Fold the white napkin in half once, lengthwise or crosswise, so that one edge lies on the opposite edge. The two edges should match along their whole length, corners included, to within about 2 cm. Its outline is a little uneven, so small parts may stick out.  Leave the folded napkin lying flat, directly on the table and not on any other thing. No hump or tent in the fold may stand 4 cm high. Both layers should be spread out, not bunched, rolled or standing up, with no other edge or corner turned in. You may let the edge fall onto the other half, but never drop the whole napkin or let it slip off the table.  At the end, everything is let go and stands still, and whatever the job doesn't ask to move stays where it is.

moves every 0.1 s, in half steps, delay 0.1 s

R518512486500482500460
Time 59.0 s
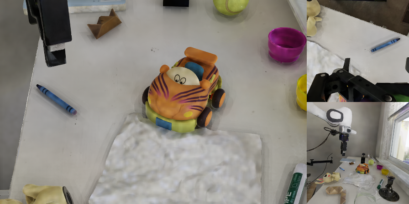C544 R471590370496600498460500592088e363506325

R536522470501462498460
R560544453502438497460
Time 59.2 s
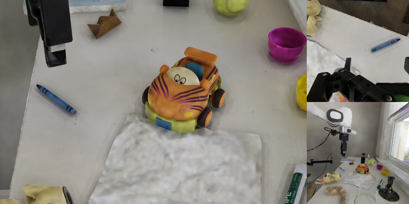C544 R473591368496600499452499587071e365506325

R575562440502422497462
R577586438502410497471
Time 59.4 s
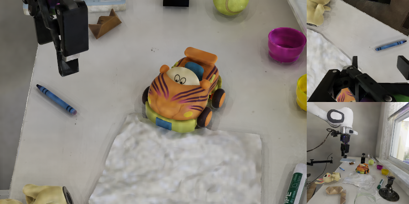C544 R478595363497600499436499577053e369505325

R573602443502404497480
R562606454501408496489
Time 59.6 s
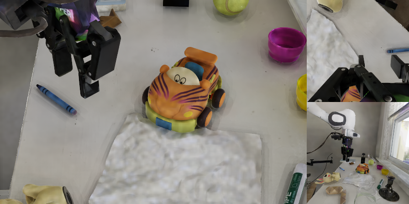C544 R483602359498600500420498560039e374504325

R553606462501414496500
R538586474499432494500
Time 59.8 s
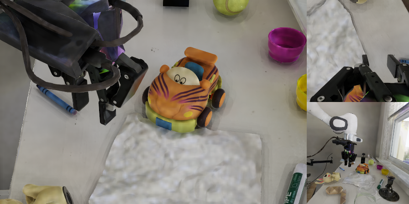C544 R487610356498600501409498542038e379503326

R528566484498446496500
R517536491498466496500
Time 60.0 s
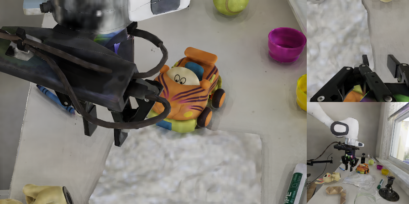C544 R488614355498600500406498533038e382503326

R511516496498480496500
R507504498499488494500
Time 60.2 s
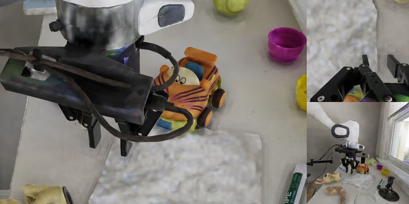C544 R489617355498600500404498528038e384502327

R505498497501492496500
R505498497501494496500
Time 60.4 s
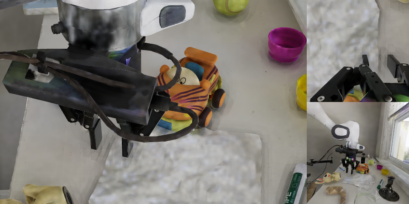C544 R489617355498600500404498526038e384502327

R504498495
hold
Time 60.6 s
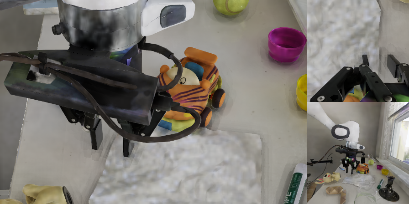C544 R490617355499600500403499525038e385503327

hold
hold
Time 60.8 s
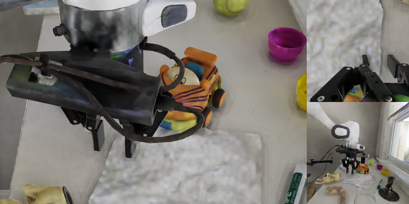C544 R490617354499600500403499525038e385503326

R494498501
R494498501
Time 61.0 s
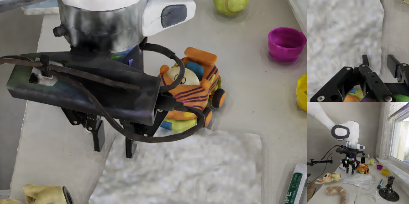C544 R490617354500600500403500524038e384503326

R497498500
hold
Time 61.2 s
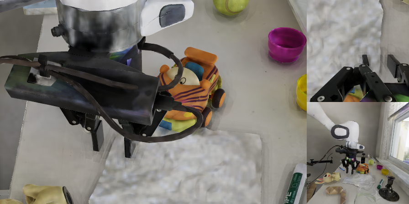C544 R490616354500600500403500524038e384503326

hold
hold
